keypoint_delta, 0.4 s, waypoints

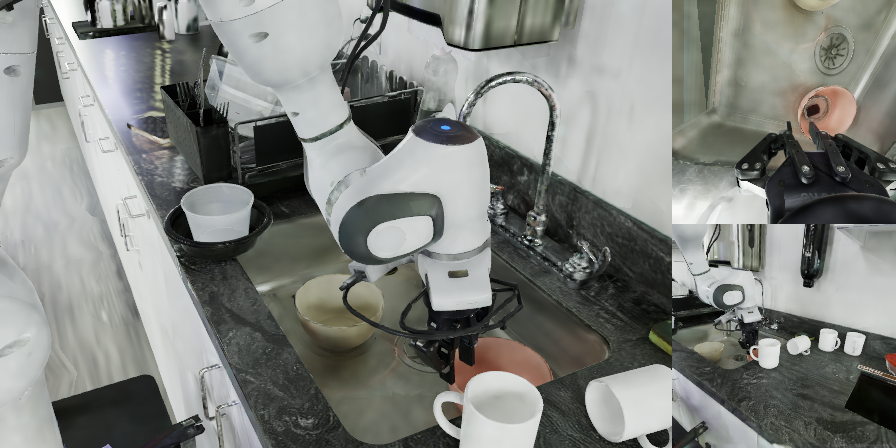R 158 593 661, 14 99 7, 73 -15 66, 34. Camera 727, 0 50 87, 100 0 0

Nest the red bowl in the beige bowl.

R506492502504499505499499497
